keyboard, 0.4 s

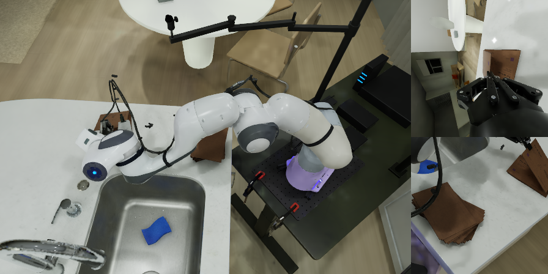R -368 935 647, -16 54 83, 10 84 -53, 2. Camera 1039, 0 84 55, 100 -1 0

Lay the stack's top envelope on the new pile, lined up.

> d4 f29 s8 x2
